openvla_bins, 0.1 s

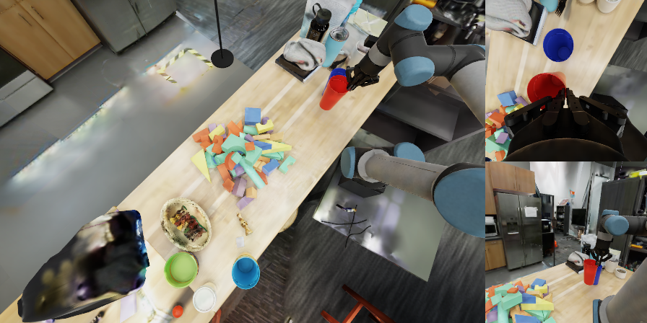R 428 -297 816, -8 27 96, 95 32 -1, 3. Camera 917, 0 -30 -95

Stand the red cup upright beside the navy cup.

128 129 133 128 128 128 0
